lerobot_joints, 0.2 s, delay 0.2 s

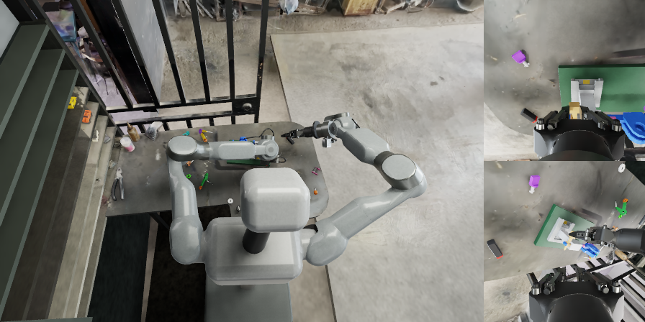R joints 81 41 -135 90 -50 32 34, 562 -185 205, 32 69 -64, -45 71 54, 20. L joints -40 -81 77 -92 26 -7 68, 543 -96 103, 49 -8 -87, 13 99 -2, 20. Camera -184 39 1283, 49 -1 -87, -2 -100 0
{"right_j1.pos": 81.2, "right_j2.pos": 41.3, "right_j3.pos": -135.2, "right_j4.pos": 89.9, "right_j5.pos": -49.8, "right_j6.pos": 32.1, "right_j7.pos": 33.5, "right_grip.pos": 22, "left_j1.pos": -39.6, "left_j2.pos": -81.3, "left_j3.pos": 76.6, "left_j4.pos": -92.1, "left_j5.pos": 25.6, "left_j6.pos": -7.3, "left_j7.pos": 68.0, "left_grip.pos": 23}

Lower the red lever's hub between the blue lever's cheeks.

{"right_j1.pos": 81.2, "right_j2.pos": 41.3, "right_j3.pos": -135.2, "right_j4.pos": 89.9, "right_j5.pos": -49.8, "right_j6.pos": 32.1, "right_j7.pos": 33.5, "right_grip.pos": 22, "left_j1.pos": -39.6, "left_j2.pos": -81.4, "left_j3.pos": 76.5, "left_j4.pos": -91.7, "left_j5.pos": 25.5, "left_j6.pos": -7.3, "left_j7.pos": 68.1, "left_grip.pos": 34}
